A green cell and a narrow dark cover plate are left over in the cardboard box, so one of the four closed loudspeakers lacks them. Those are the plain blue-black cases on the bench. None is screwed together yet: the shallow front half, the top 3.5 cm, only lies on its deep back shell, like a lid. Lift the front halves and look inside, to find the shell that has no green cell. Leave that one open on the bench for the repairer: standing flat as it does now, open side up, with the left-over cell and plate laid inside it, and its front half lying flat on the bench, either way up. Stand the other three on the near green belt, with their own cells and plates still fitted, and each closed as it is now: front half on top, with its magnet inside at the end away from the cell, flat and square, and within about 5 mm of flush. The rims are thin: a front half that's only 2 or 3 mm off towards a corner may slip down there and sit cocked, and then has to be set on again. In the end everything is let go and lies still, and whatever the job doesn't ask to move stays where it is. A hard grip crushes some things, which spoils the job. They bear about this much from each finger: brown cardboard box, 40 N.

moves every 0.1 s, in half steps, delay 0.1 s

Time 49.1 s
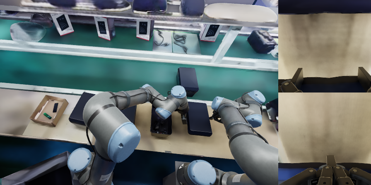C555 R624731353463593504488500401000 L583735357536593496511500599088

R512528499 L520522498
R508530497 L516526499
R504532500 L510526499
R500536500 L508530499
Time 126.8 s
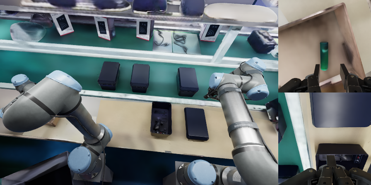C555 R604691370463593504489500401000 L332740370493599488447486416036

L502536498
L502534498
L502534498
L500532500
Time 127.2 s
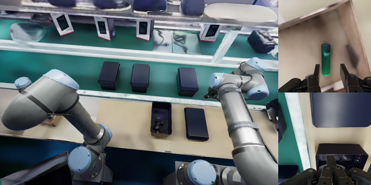C555 R604691370463593504489500401000 L332746370493599488447486416036

L500534498
L502534498
L502534498
L502530498
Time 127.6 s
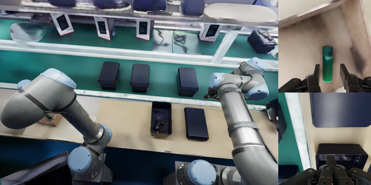C555 R604691370463593504489500401000 L332752370493599488447486416036

L502526498
L502518498
L502512500
L500508500
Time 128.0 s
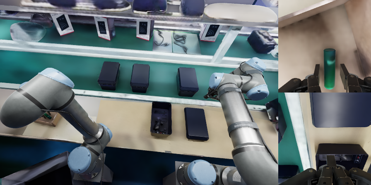C555 R604691370463593504489500401000 L332755369493599488447486416036

L500506498
L502504498500502500464
L502504498500502500464
L502502500500502500466
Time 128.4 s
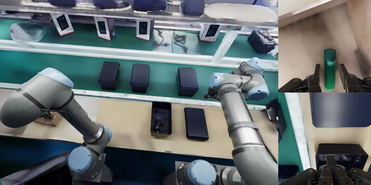C555 R604691370463593504489500401000 L332756369493599488447486417027

L500500500500500500480
L500500500500500500480
L500500498500500500480
L500498500
hold
L500494500
L500490500
L500478500
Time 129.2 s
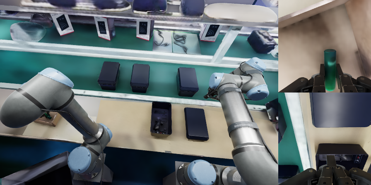C555 R604691370463593504489500401000 L333756369493599488446486417020

L498470500
L498464500
L496464502
L496464502
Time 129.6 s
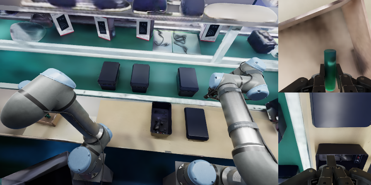C555 R604691370463593504489500401000 L333751369493599488446486417020

L496464502
L498464500
L498464500
L498466500
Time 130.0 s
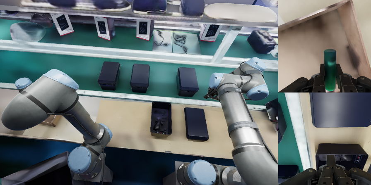C555 R604691370463593504489500401000 L333745369493599488446486417020

L498466500
L498464500
L498464500
L496464502
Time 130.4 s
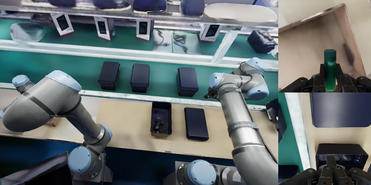C555 R604691370463593504489500401000 L333740369493599488446486417020

L496464502
L498464500
L498472500
L498484500
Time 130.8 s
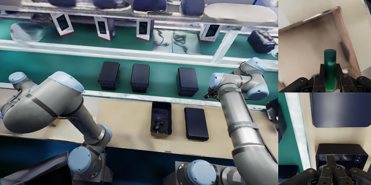C555 R604691370463593504489500401000 L333734369493599488446486417020

L496494500
L498496500
hold
hold
hold
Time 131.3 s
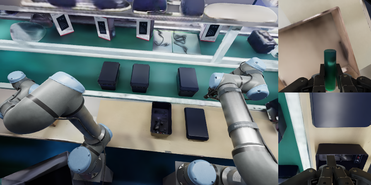C555 R604691370463593504489500401000 L332732369493599488446486417020

hold
L504500506500502500490
L518500523500510500490
L538500549500520498490
L563498575500532498490
L586500595500542496490
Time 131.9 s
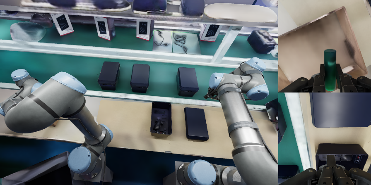C555 R604691370463593504489500401000 L337732375492599489440486421020

L614500611500554496490
L639500621500562496490
L667500624501570494490
L693500622499574494490
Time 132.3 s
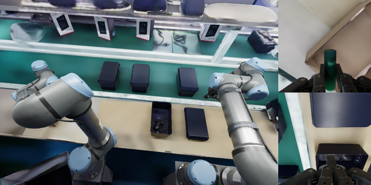C555 R604691370463593504489500401000 L358731395491599492417488446020

L721500616499580494490
L744500602499584494490
L764500582499590494490
L778498559497592494490
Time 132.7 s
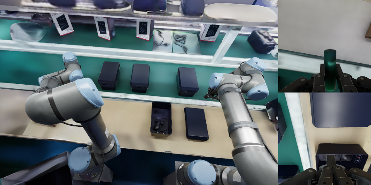C555 R604691370463593504489500401000 L398731415491600497401491494020

L790498533497594494490
L793500505497592494490
L793500475497592494490
L784500446498590496490
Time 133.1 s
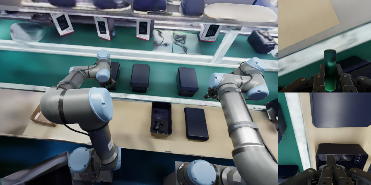C555 R604691370463593504489500401000 L450730420494600500414495550020

L772498423498588496490
L755500402498584496490
L735500386496580496490
L710500374496574496490
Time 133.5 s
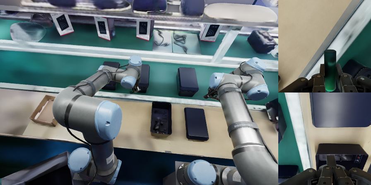C555 R604691370463593504489500401000 L499729406497600502453497588020

L684500372498568496490
L654500376498560496490
L625502387498550498490
L596502403498540498490
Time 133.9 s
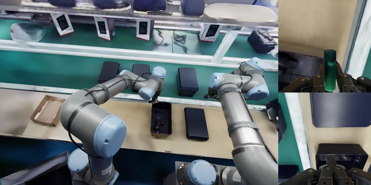C555 R604691370463593504489500401000 L532729383499600501493499600020

L568502426498530500490
L542502454498518500490
L518502480498508500490
L504504496
